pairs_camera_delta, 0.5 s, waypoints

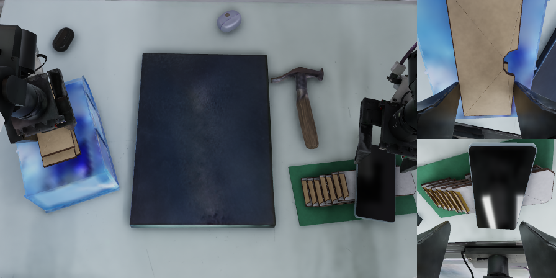R 328 40 813, -4 31 95, 98 20 -2, 83. L -290 -21 791, -8 5 100, 95 -30 9, 62. Camera 880, 0 -39 -92

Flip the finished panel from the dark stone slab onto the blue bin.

R: position x=+9 y=+24 z=+25 rotation rx=-5.6 ry=+1.7 rz=-1.7 grip=+1 | L: position x=-4 y=+9 z=+10 rotation rx=-1.3 ry=-0.8 rz=+0.3 grip=-12
